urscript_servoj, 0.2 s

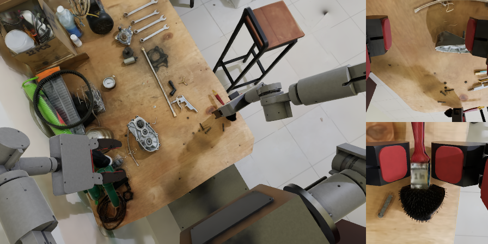R joints 27 77 118 104 102 -31 -110, 413 -291 20, 15 1 -99, 5 -100 0, 2. L joints -55 96 106 -71 149 89 -57, 422 271 177, -12 -32 -94, 94 -35 0, 106. Camera 292 40 1056, 15 -9 -98, -49 -87 1
servoj([0.4706, 1.3445, 2.0663, 1.8118, 1.7873, -0.5438, -1.9144]) # right
rq_move(250) # right
servoj([-0.9685, 1.6813, 1.8544, -1.2325, 2.6019, 1.5498, -0.9912]) # left
rq_move(0) # left

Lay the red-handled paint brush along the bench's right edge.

servoj([0.4719, 1.3451, 2.0660, 1.8138, 1.7865, -0.5427, -1.9132]) # right
rq_move(142) # right
servoj([-0.9697, 1.6861, 1.8505, -1.2369, 2.6002, 1.5495, -0.9908]) # left
